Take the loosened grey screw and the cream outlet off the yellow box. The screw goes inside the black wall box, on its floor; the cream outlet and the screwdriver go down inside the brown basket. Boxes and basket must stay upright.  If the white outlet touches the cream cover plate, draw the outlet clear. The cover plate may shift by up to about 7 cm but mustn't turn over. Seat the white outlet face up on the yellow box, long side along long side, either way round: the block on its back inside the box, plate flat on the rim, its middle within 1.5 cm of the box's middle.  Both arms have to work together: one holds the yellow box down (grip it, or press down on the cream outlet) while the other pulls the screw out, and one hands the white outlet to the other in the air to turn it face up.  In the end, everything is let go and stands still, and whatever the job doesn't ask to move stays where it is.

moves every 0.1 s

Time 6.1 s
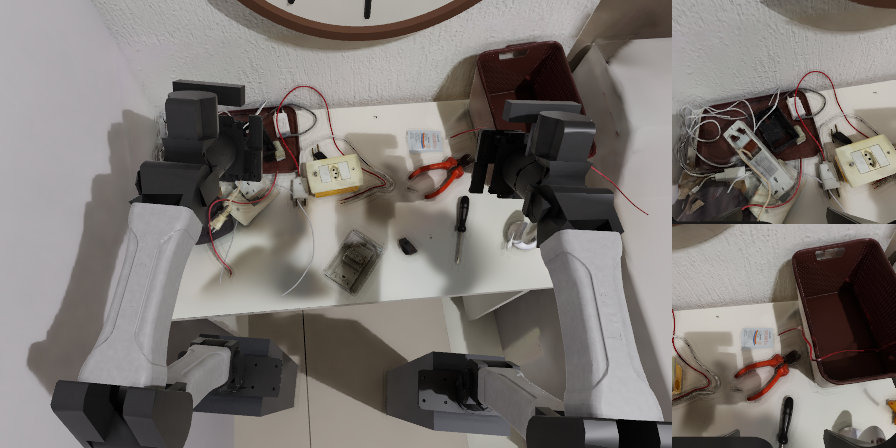C567 R570661343503567574600499496072 L458661351506567574600501491073

R500515497497502500494
R500530495495503501494
R501541492493505501500
R500554486488506502496
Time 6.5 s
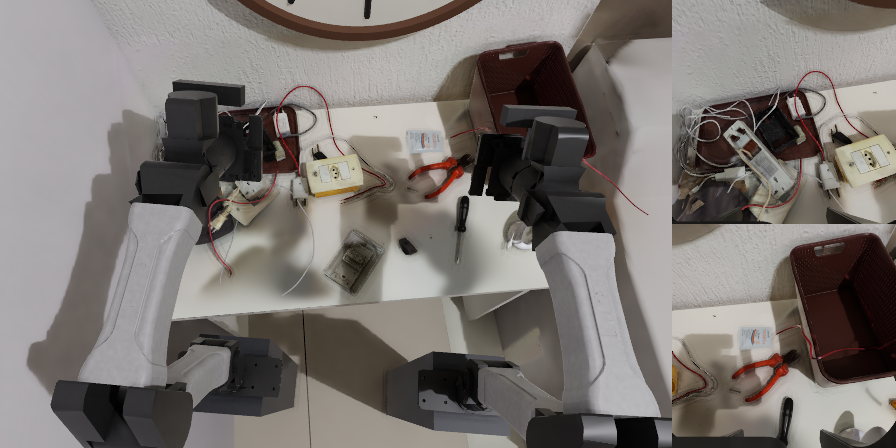C567 R570666343504568574600500495064 L458661351506567574600501491073

R500557486488507502494
R500553487489506501500
R501556486488507501496
R501557486487507501491
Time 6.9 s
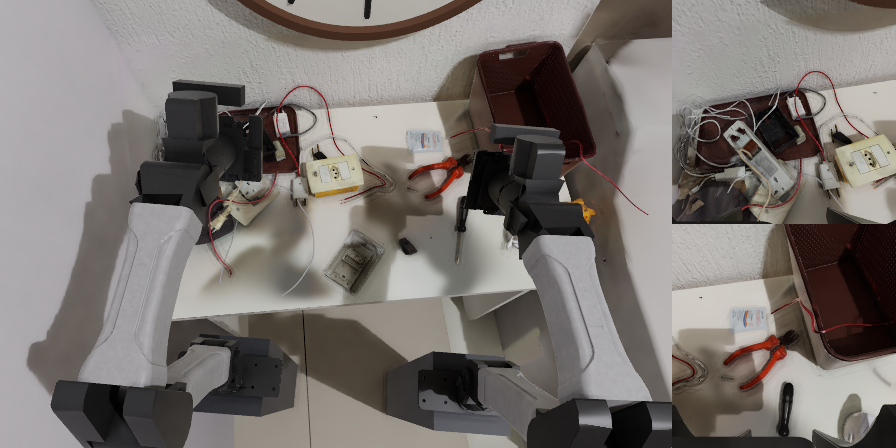C567 R570677341507572569599500490050 L458661351506567574600501491073

R501557486487507502500
R500547486488505501500
R500542487489505501492
R500538488491504501492
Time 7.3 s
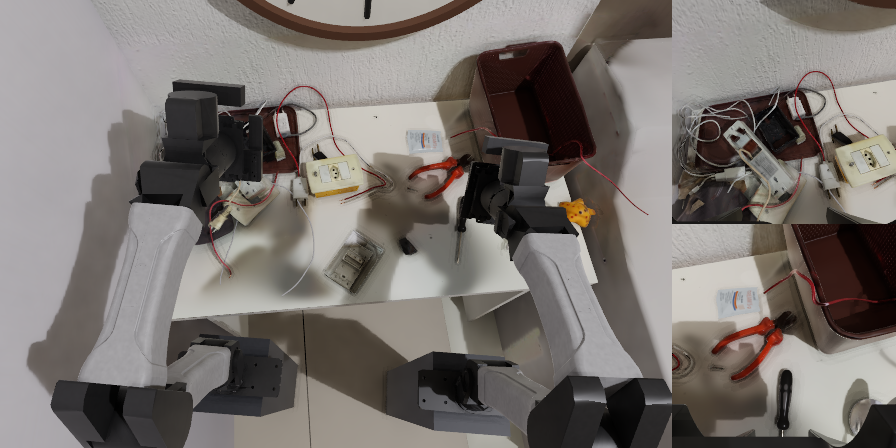C567 R570686340509576565599500486044 L458661351506567574600501491073

R500539487490504501500
R500538486490504501500
R500534487491504501500
R500532488491503500500
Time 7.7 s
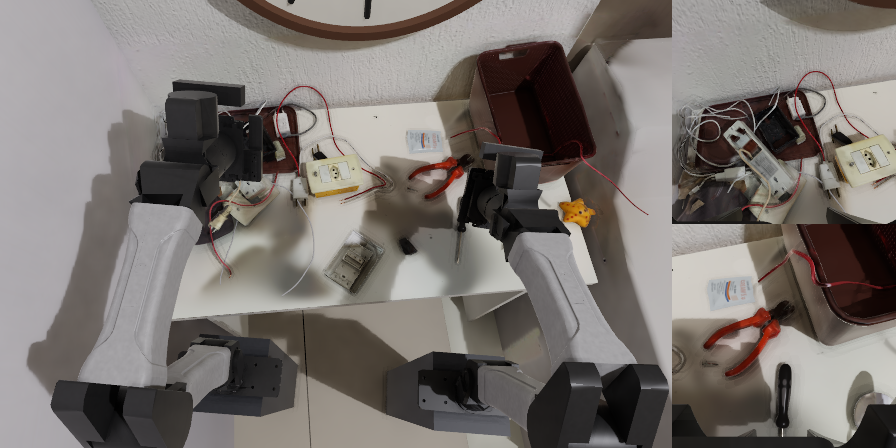C567 R570691339510578562599501483044 L458661351506567574600501491073

R499531487491503500500
R499531487491503500500
R500530487491503501500
R500528487492502501500
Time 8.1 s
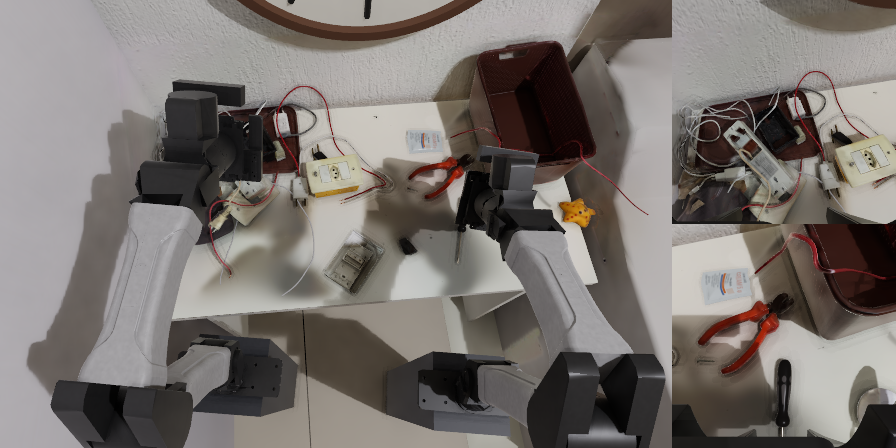C567 R570694339511579560598500482044 L458661351506567574600501491073

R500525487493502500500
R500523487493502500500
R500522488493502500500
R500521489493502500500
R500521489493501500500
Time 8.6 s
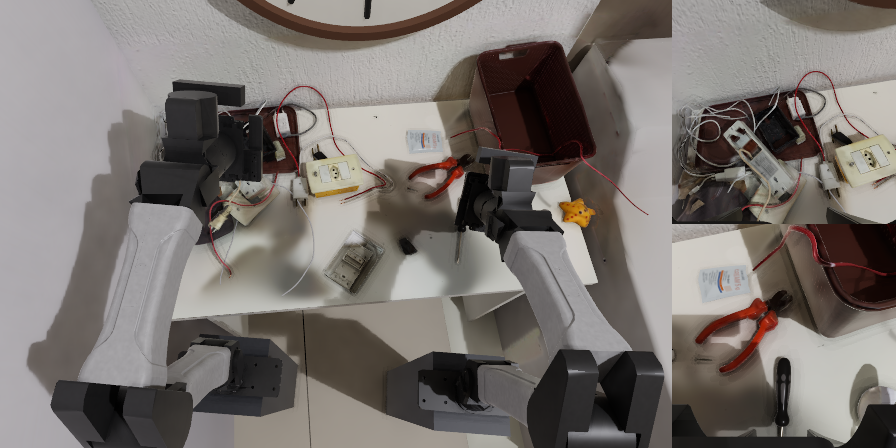C567 R570695338511579560598500482044 L458661351506567574600501491073

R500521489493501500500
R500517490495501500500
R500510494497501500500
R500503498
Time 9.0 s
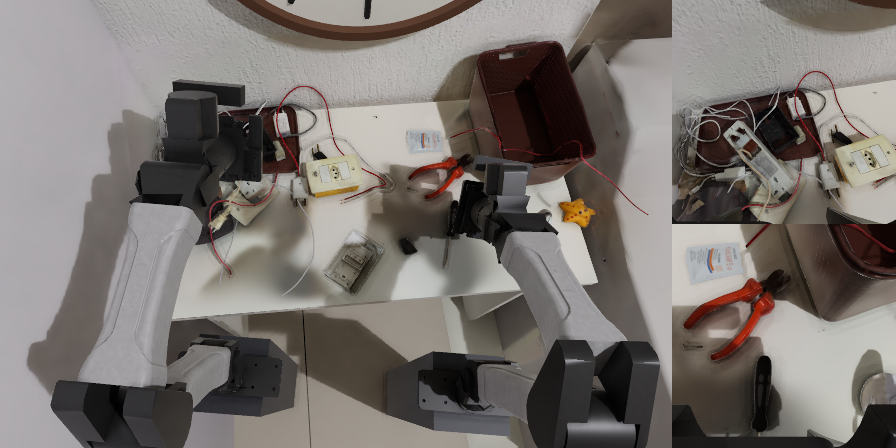C567 R570700335512582555598499481044 L458661351506567574600501491073

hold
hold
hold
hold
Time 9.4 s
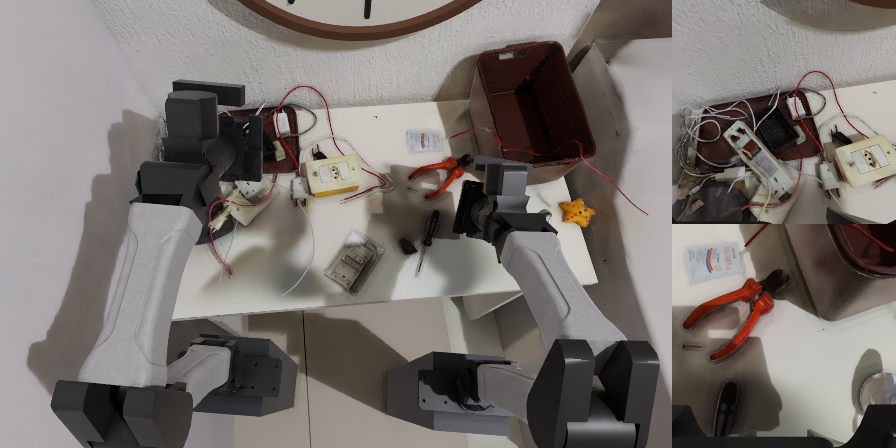C567 R570700335512583555598499480044 L458661351506567574600501491073

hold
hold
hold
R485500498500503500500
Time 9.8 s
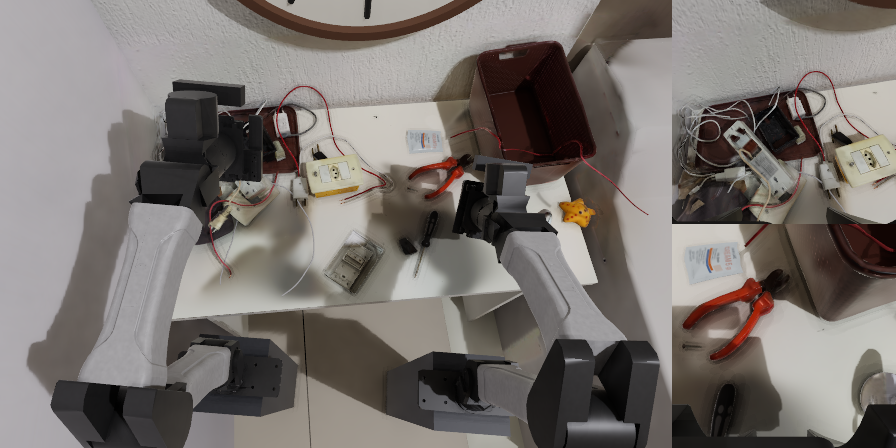C567 R570700335512582555598499480044 L458661351506567574600501491073

R470501495500505500500
R472501495500506501500
R474502493500510501494
R473503492499512500494
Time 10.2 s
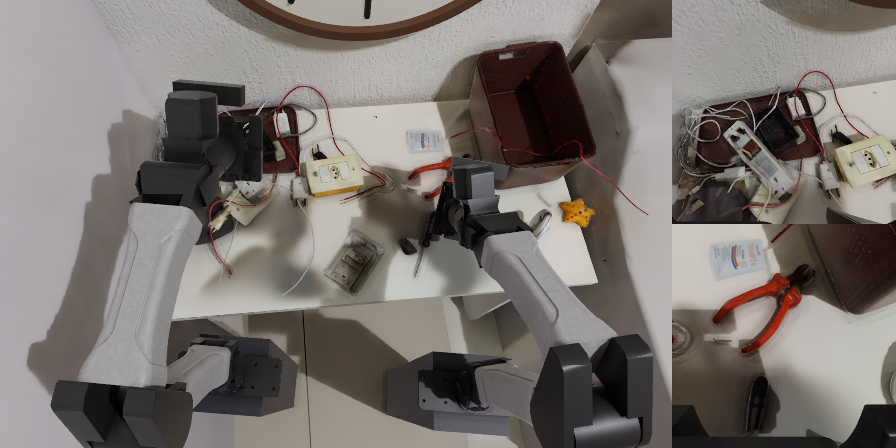C567 R559700334513582555598499478038 L458661351506567574600501491073

R478502493499511500500
R485509499500510500500
R491511506502509500500
R495512507502508500500
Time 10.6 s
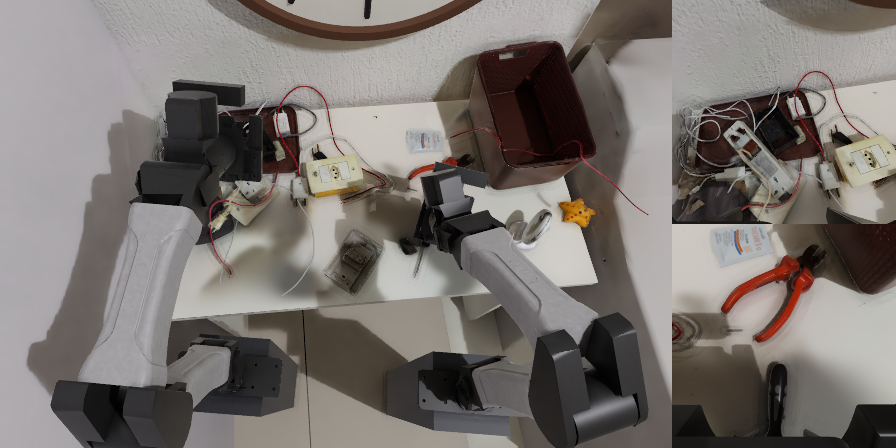C567 R552704334517583553596498471037 L458661351506567574600501491073

R497513505501505500500
R501513503501504500500
R503514501
R504513499
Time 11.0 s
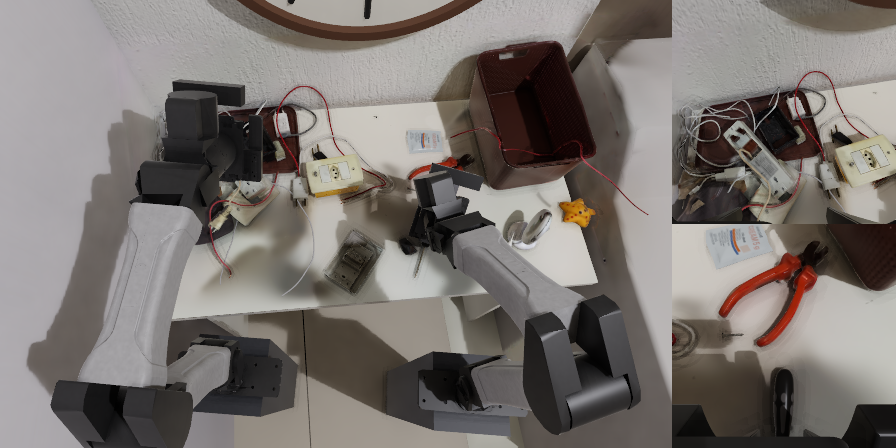C567 R552708335519582554595499468037 L458661351506567574600501491073

R503508499
R503507500
R503508501
R503510500
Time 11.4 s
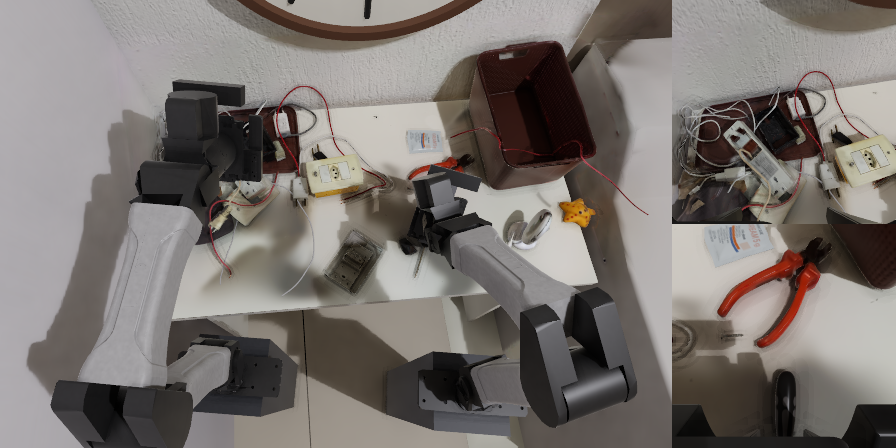C567 R551710336519582555595499468037 L458661351506567574600501491073

R503511499
R503507498
R503504498
R503502499
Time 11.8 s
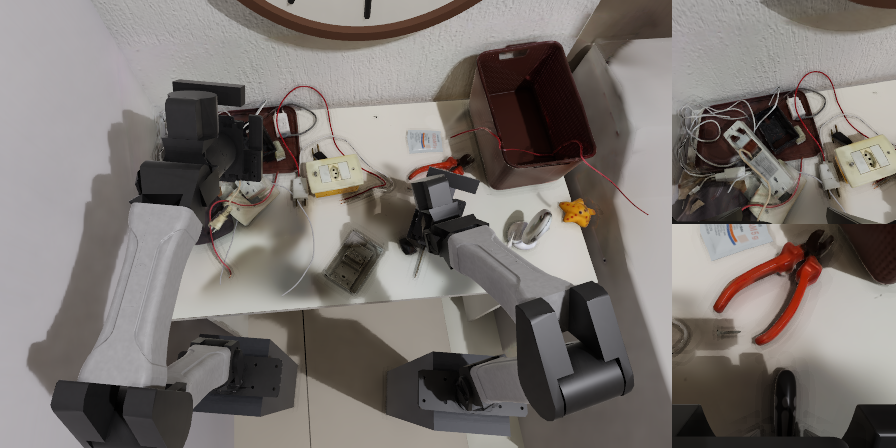C567 R551712336519582554595499468037 L458661351506567574600501491073

R503502499
R503502499
R503502499
R503501499
R502501499
R502501500
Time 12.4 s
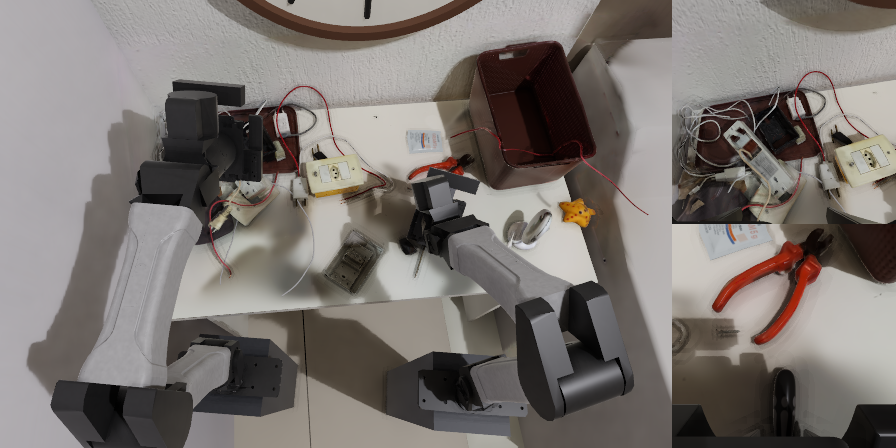C567 R552712336519582554595499468037 L458661351506567574600501491073

hold
hold
hold
hold
hold
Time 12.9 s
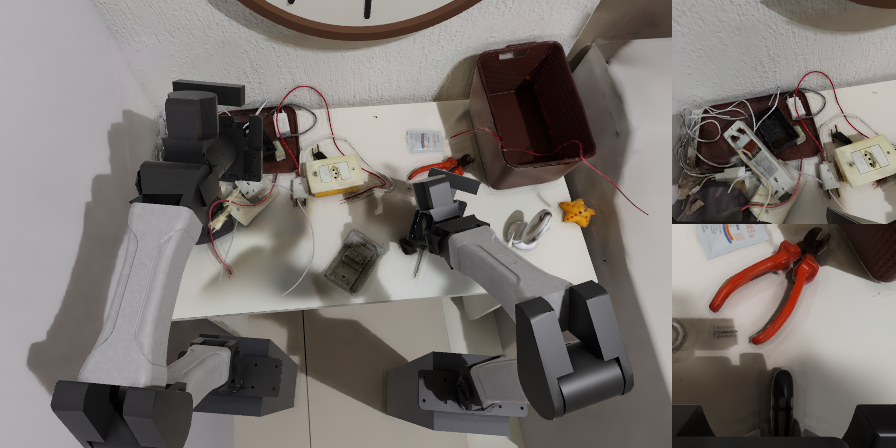C567 R552713336519582554595499468037 L458661351506567574600501491073

R500499500500499500463
R500499500500499500463
R500500500500499500477
R499499500500499500486
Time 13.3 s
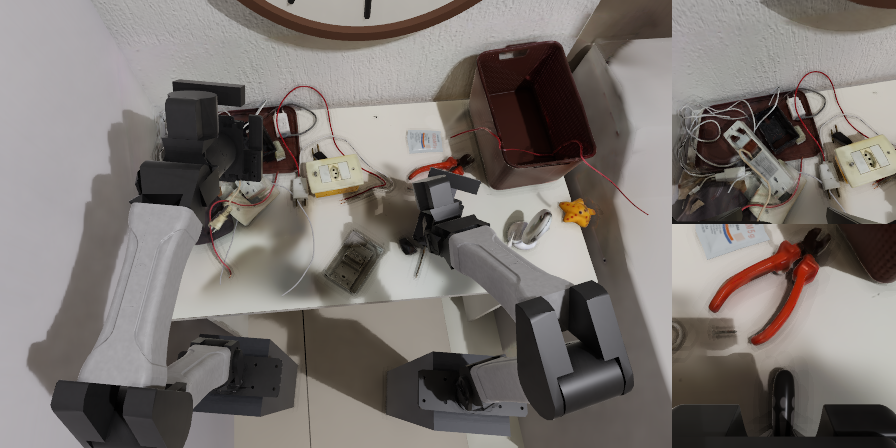C567 R552713336519582554595499468014 L458661351506567574600501491073

R499499500500500500486
R499499500500500500486
R499480498500499500490
R498461496
R497439497504492501490
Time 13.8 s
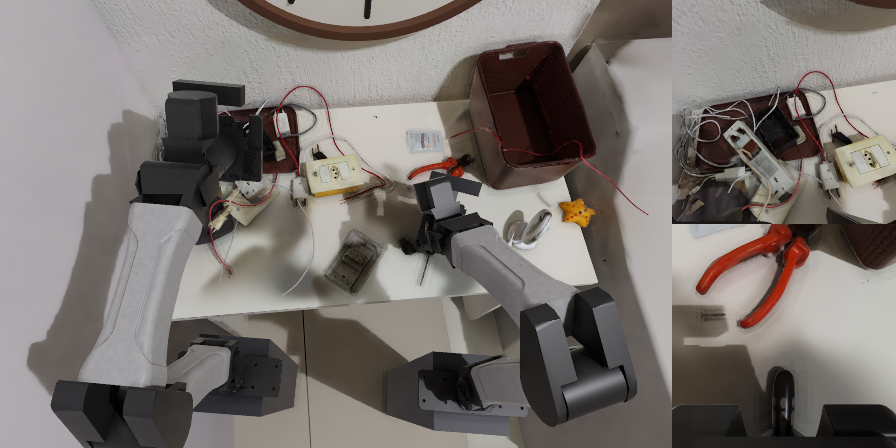C567 R554710330521586547595494469014 L458661351506567574600501491073

R493420507513485503490
R493412508516479503490
R495415502514476502490
R501421504512474501490
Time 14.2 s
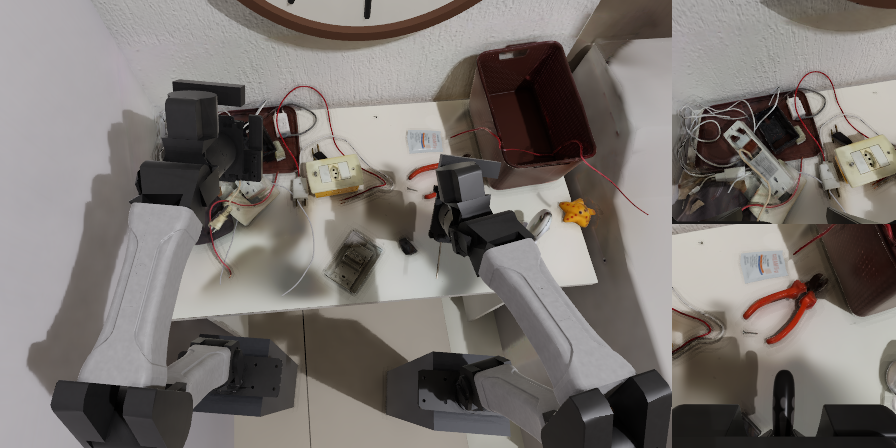C567 R553687330509580559599499486014 L458661351506567574600501491073

R504422508512473500490
R511438520511478500490
R514454528509482500490
R517468531506486500490
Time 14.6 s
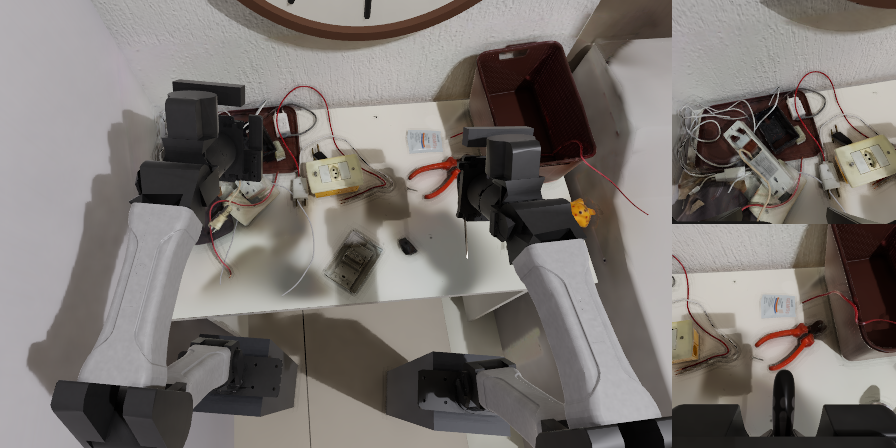C567 R558671335500575566600500501014 L458661351506566574600501491073

R517481534504489500490
R517486536504491501490
R518487538504493501490
R511485529505495501490
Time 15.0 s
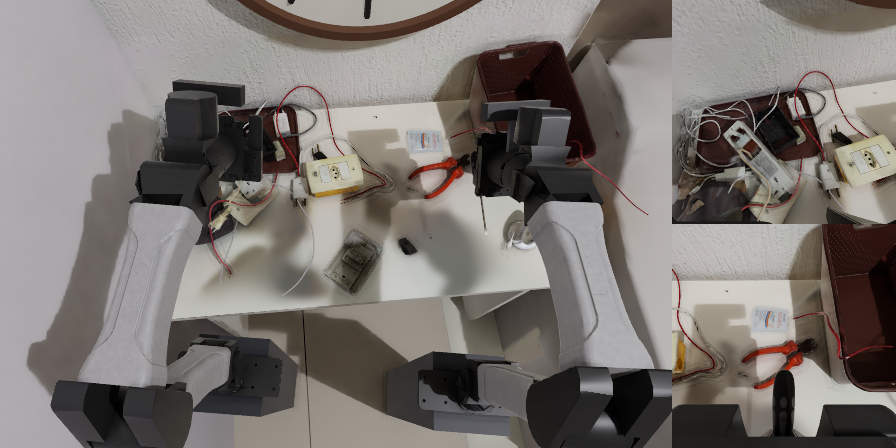C567 R567671347495576565600500507014 L458661351506566574600501491073

R512484530506496500490
R515484533506496500490
R521484541506497500490
R515487530505498500490
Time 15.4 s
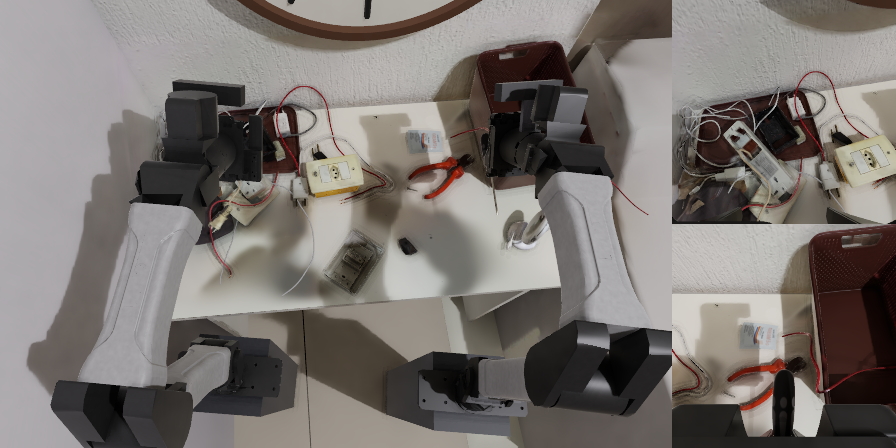C567 R573670356494575566600500509014 L458661351506566574600501491073

R514487530505498500490
R516485534505498501490
R523484541505498501490
R516487529504498500490
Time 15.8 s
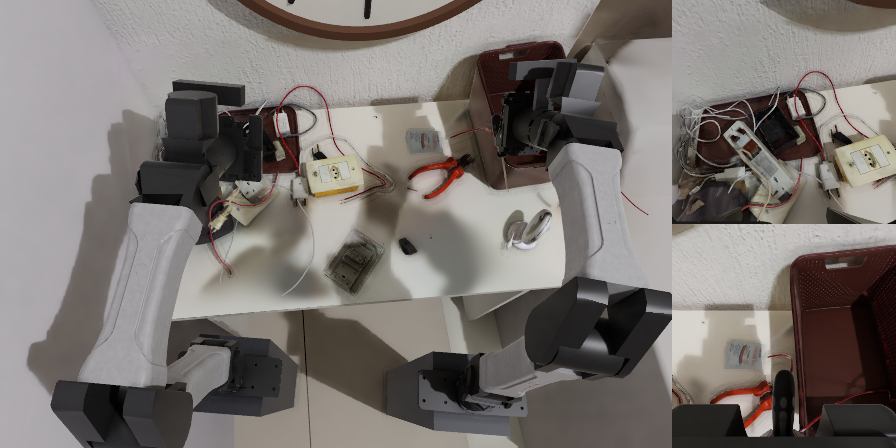C567 R580670367494573568600501509014 L458661351506566574600501491073

R515489527504498500490
R516488531504498500490
R522487538504498500490
R516490527503498500490
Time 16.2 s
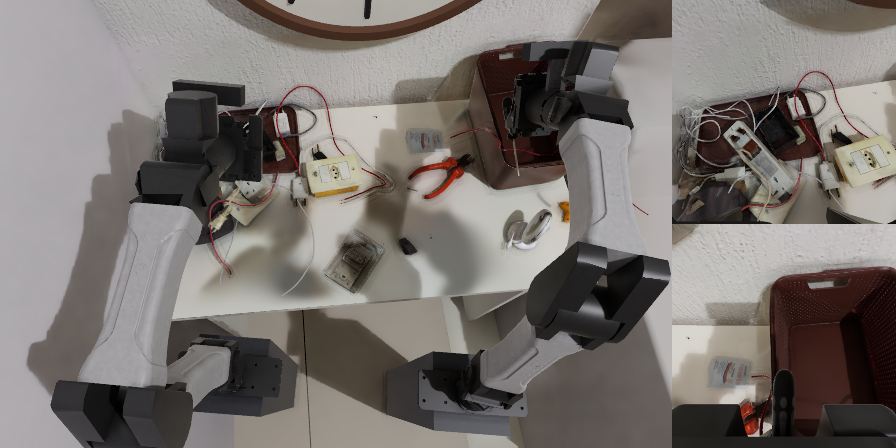C567 R586669376493572569600501509014 L458661351506566574600501491073

R516491527503498500490
R517490531503498501490
R522489539504498500490
R516492527503499500490
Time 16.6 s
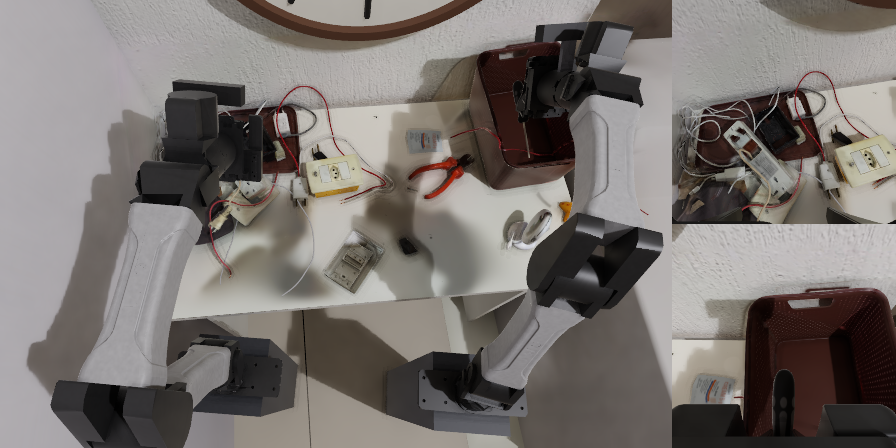C567 R592669385492571570600501510014 L458661351506566574600501491073

R513499526
R512503529
R515507537503499500490
R512520531
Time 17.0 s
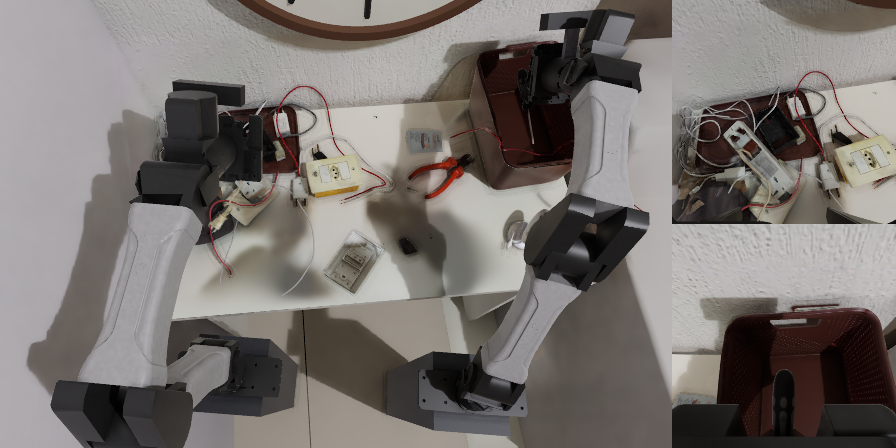C567 R597673395493571570600501510014 L458661351506566574600501491073

R507529526
R502531524
R499519517
R496523512499499501490
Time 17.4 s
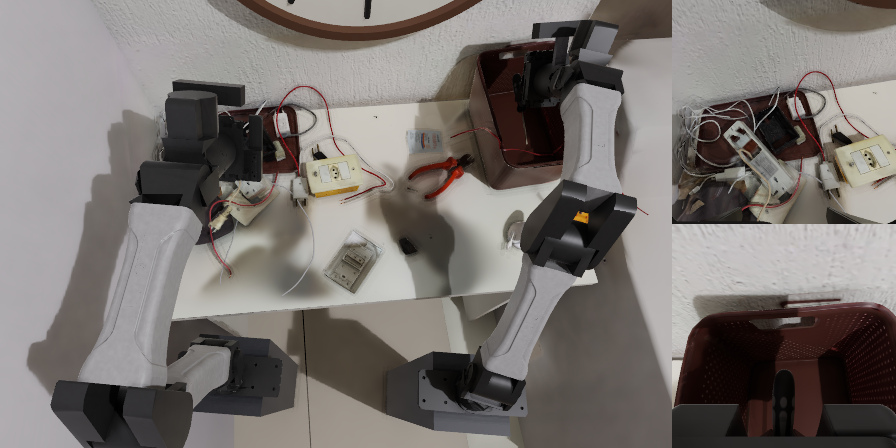C567 R600683401493571570600501510014 L458661351506566574600501491073

R495529511497499500490
R494539513496499500490
R495533510497499500490
R496528507497500499490
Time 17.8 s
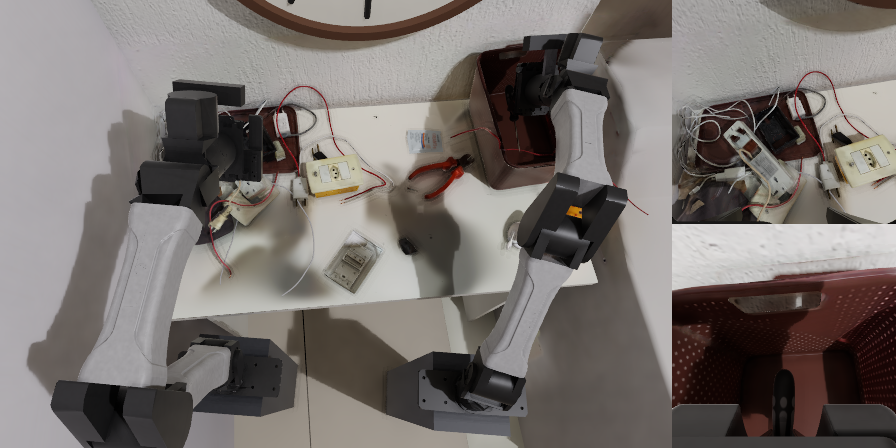C567 R600694403492573568600502510014 L458661351506566574600501491073

R495521505497500499490
R495523503496500499490
R495527503496499499490
R494524503496499498490
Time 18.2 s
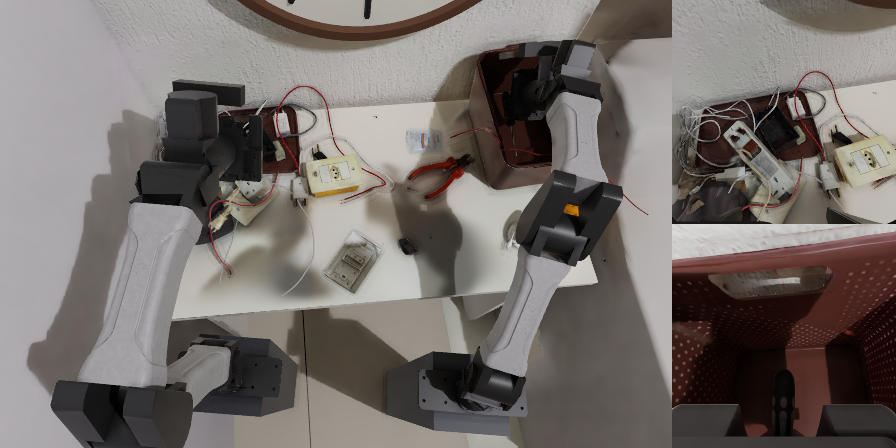C567 R601700404492575566600503509014 L458660351506566574600501491073

R494518503497499498490
R494515502
R494514502
R494515502
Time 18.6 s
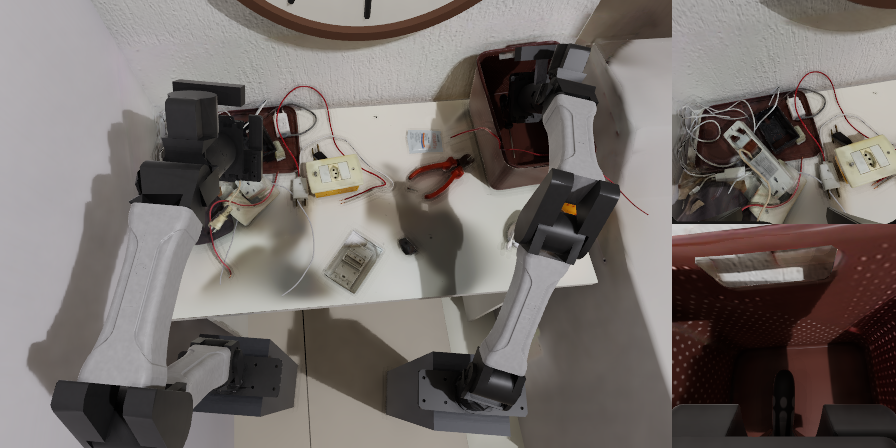C567 R601703404492575565599502510014 L458660351506566574600501491073

R494517500
R494517501
R493515500
R494512501
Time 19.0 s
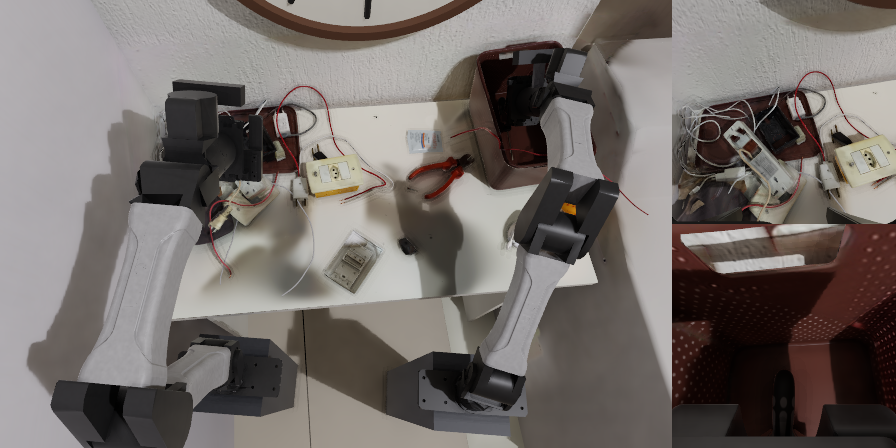C567 R601705404492576565599502510014 L458660351506566574600501491073

R493510500
R494508501
R494508501
R494508501
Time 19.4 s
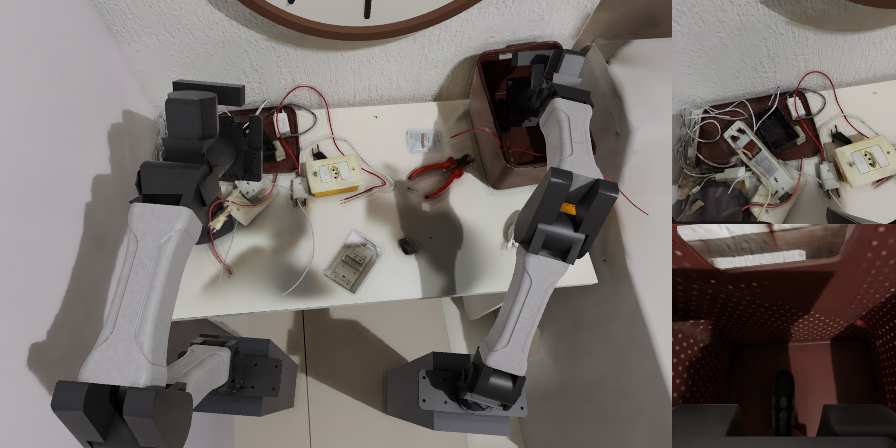C567 R600706404492576565599502510014 L458660351506566574600501491073

R494507501
R496505501
R499503500
hold
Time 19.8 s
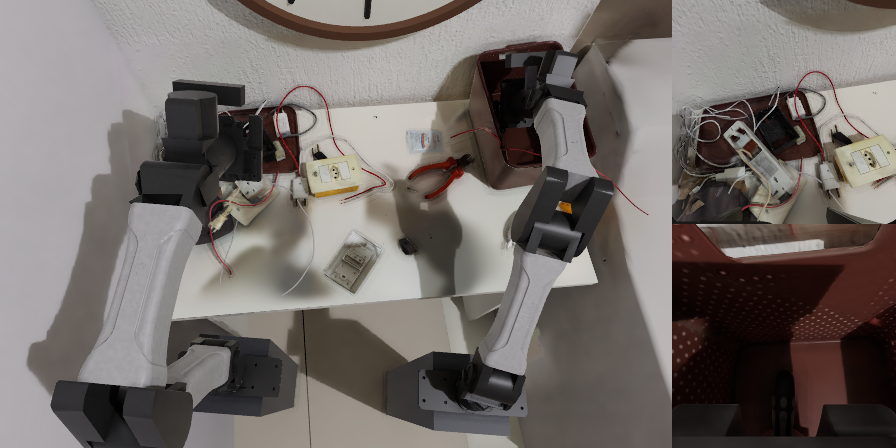C567 R599708404492577564599501511014 L458660351506566574600501491073

R502499500
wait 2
R501499500500500500518
R500499500500500500518
R500499500500500500517
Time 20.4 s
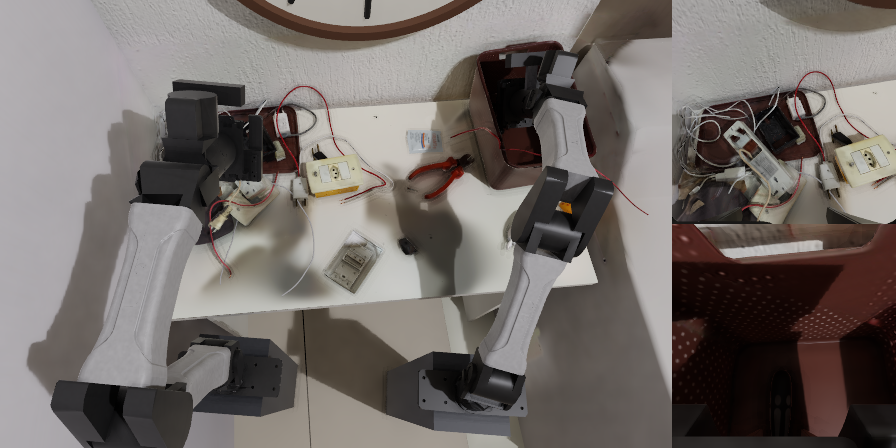C567 R599708404493577564599501511033 L458660351506566574600501491073

hold
hold
hold
hold
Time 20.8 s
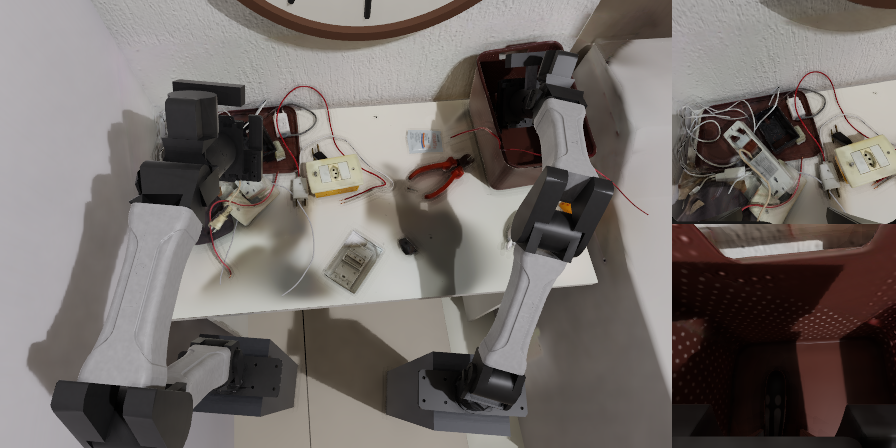C567 R599708404493577564599501511031 L458660351506566574600501491073

hold
R501484498
R501470496
R502454494503500500500
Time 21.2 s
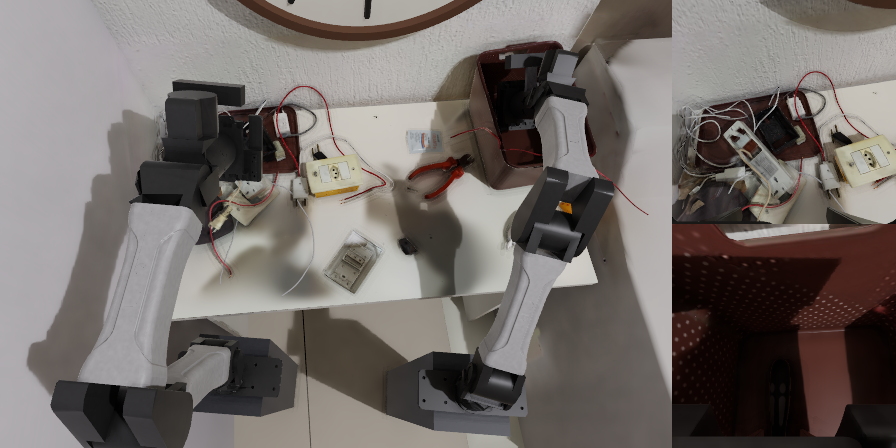C567 R598707402491580560599503511031 L458660351506566574600501491073

R503442497508500499500
R502435492509500499500
R503437495509500499500
R504433491510500499493
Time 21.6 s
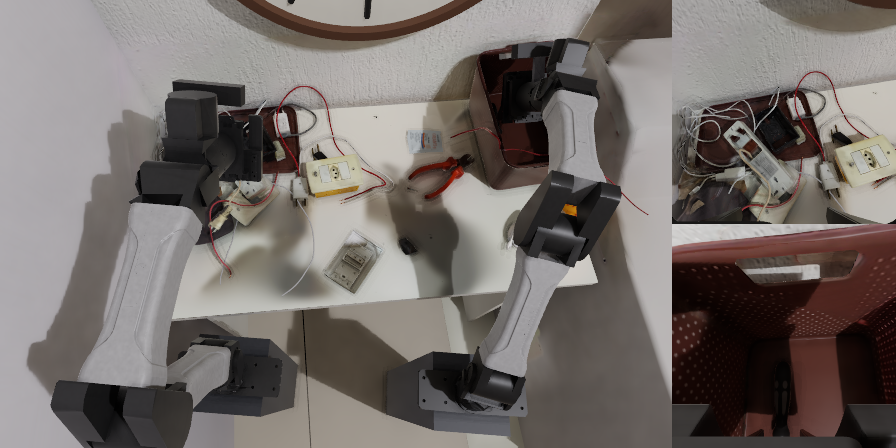C567 R598698400492578562599502511029 L458660351506566574600501491073

R504435488509500500493
R504433484508500500500
R504443487508499500505
R498441487510498498496
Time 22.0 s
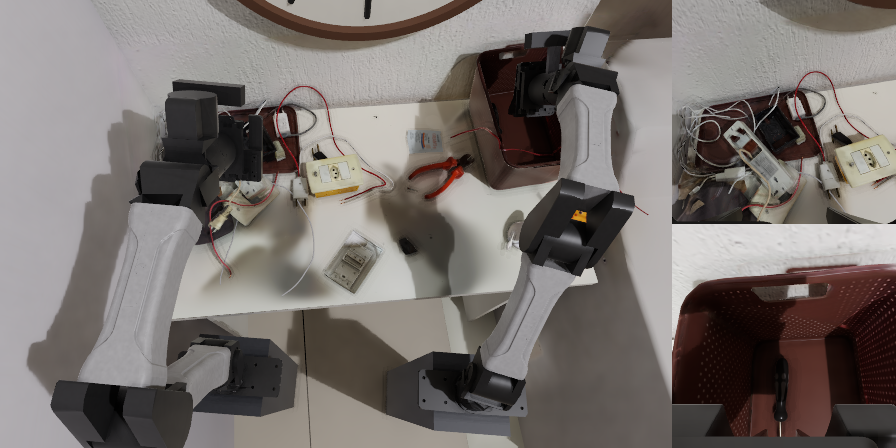C567 R599687397493577564599501510023 L458660351506566574600501491073

R492440483510496497500
R487437478510495496500
R476444477511492492500
R466455476511490490500
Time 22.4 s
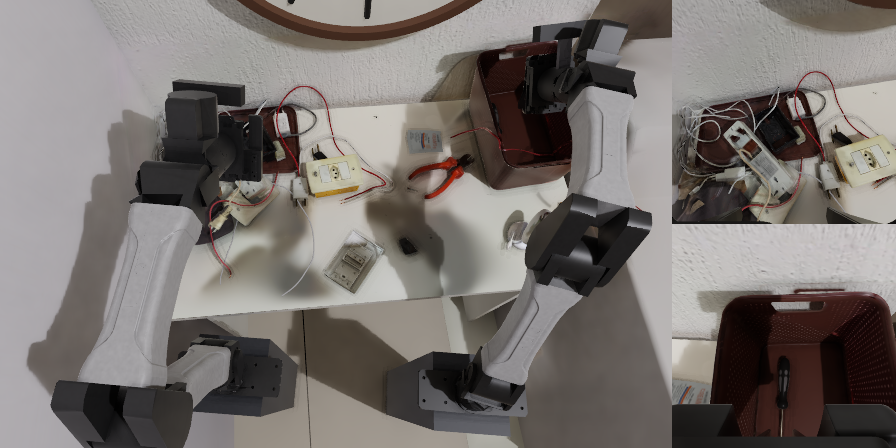C567 R596675391494572569599495514018 L458660351506566574600501491073

R462467476510490488500
R458477477509489487496
R461483477508490486500
R467485478507491486500
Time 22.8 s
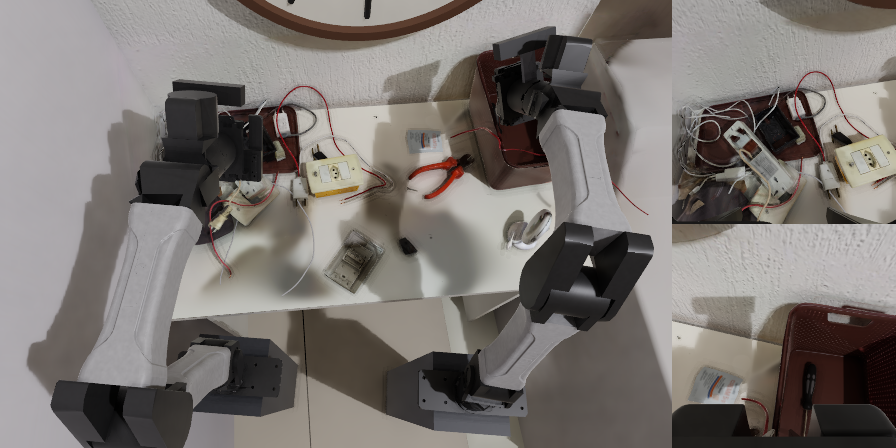C567 R583672385492568573596484525011 L458660351506566574600501491073

R467485479508492485500
R466484479509492484500
R468484478508492485500
R468484478508492485500
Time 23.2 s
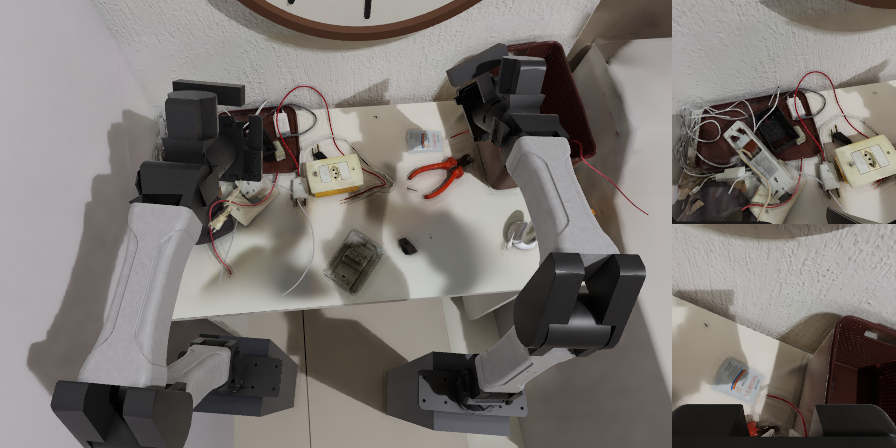C567 R569673380493565575589470535012 L458660351506566574600501491073

R469485479509492485500
R471486479509492486500
R470487479509492486496 L505504505498505501492
R469487478509492485500 L510509511495511502492
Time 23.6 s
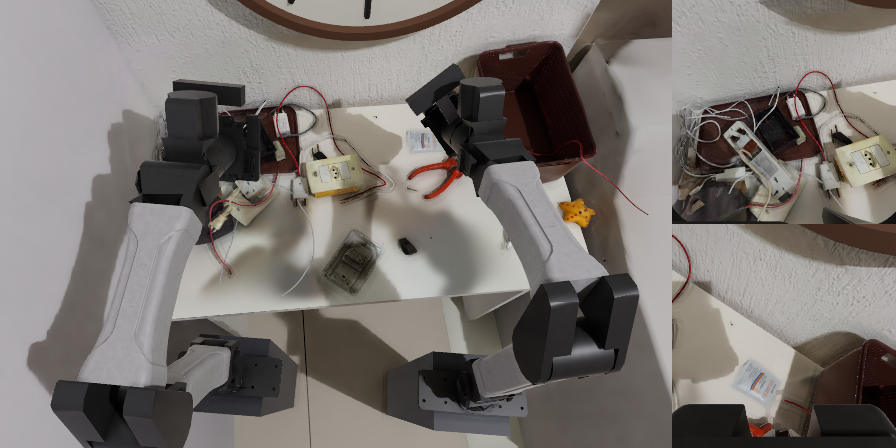C567 R556673374493561579577453543007 L458661351507567574599501490065

R471487479508493486500 L513512515494514503500
R470487479509493486505 L515515516492517503493
R471487480510493486500 L517515514492519503490
R473488480509493486500 L517512515493519503500
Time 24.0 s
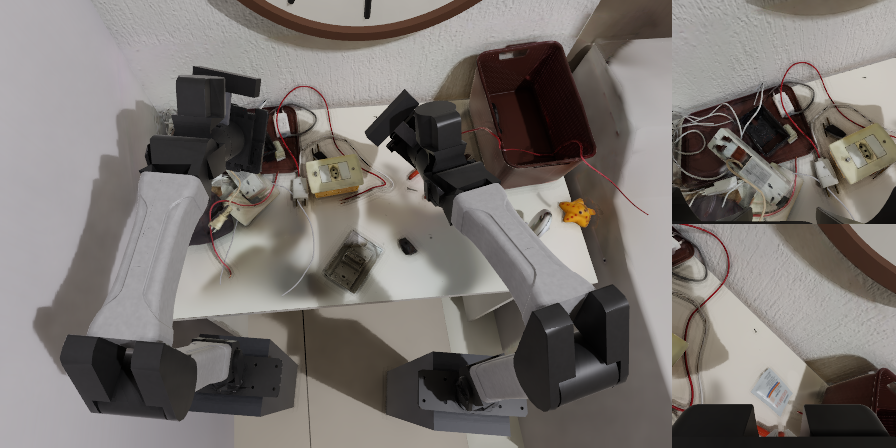C567 R543674368492557582564440548006 L461665356515573567597503476056

R472489480508493486500 L519513515493520503492
R471490481509493486500 L520514516493521503489
R474490482509493487500 L519514515494519503500
R474494484509493486500 L519515515493520503492
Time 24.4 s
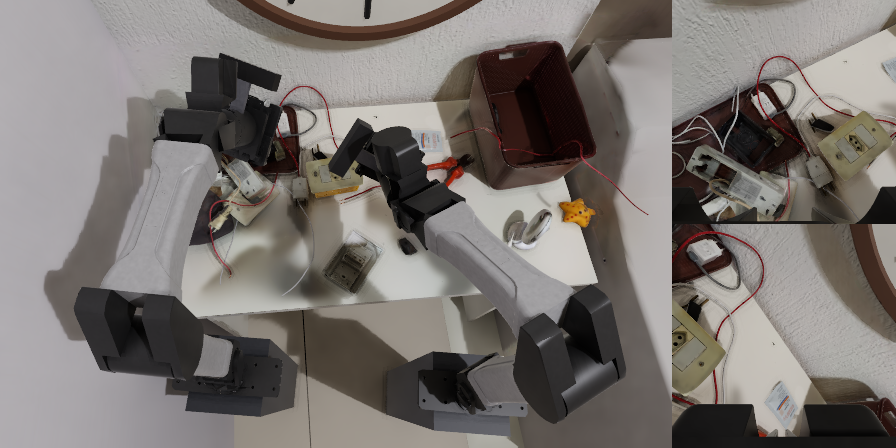C567 R530675363490553584549429550006 L466668361523578558591504459042

R474497486509492485500 L520515516493521503491
R478497488508493487500 L518514515494519502500
R477507491507493486494 L519516514494520502492
R475516494507492484494 L521518514493521503489
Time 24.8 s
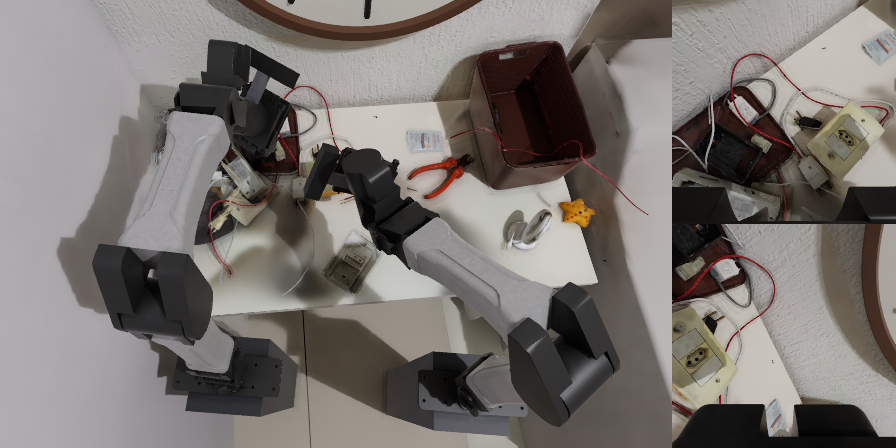C567 R520675361487545588536419546000 L470672366530583547582502443027

R478521495504493485500 L520516514494519502500
R479527496503492483500 L524522508494518502493
R479524499505493484500 L526526502494517502492
R479523500505492485500 L527527499494516502500
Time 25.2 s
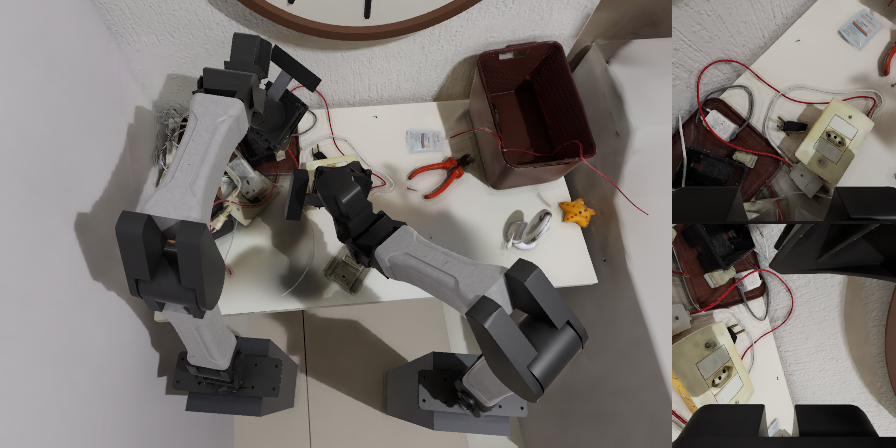C567 R510683361485542590519412544000 L477678368535586537572501430020

R488517497502495488500 L519521499495512501500
R493514499502496490500 L514517496497507500500
R492510501503496492500 L512514493498504500500
R490512501503496492500 L513516490498503500500
